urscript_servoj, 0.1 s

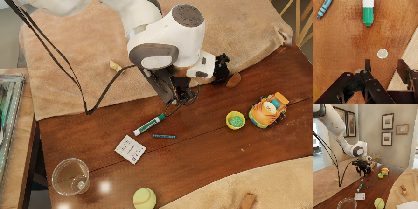R joints 12 34 -4 -108 4 142 -23, 626 97 52, 0 0 -100, -50 87 0, 46. Camera 534 -313 785, 3 46 -89, 100 -6 0
servoj([0.2128, 0.5884, -0.0637, -1.8867, 0.0611, 2.4783, -0.3961])
rq_move(121)

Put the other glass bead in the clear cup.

servoj([0.2117, 0.5869, -0.0623, -1.8956, 0.0599, 2.4856, -0.4027])
rq_move(157)
